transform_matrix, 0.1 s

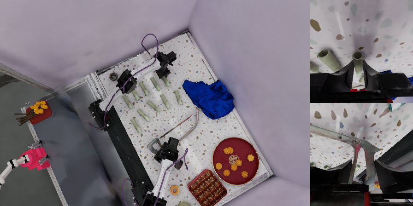R 203 -106 94, -9 -2 -100, -92 -37 9, 69. L 491 302 19, -1 0 -100, 100 -5 -1, 25. Camera 219 -13 1434, 9 13 -99, 84 -54 0
right matrix: 0.373 -0.924 -0.087 0.203 -0.928 -0.372 -0.023 -0.106 -0.011 0.089 -0.996 0.094; gripper: 0.069
left matrix: 0.048 0.999 -0.005 0.491 0.999 -0.048 0.001 0.302 0.001 -0.005 -1.000 0.019; gripper: 0.025

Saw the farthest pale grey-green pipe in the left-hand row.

right matrix: 0.364 -0.913 -0.181 0.177 -0.931 -0.361 -0.053 -0.115 -0.017 0.188 -0.982 0.077; gripper: 0.030
left matrix: 0.049 0.999 -0.002 0.491 0.999 -0.049 0.006 0.303 0.006 -0.003 -1.000 0.021; gripper: 0.000
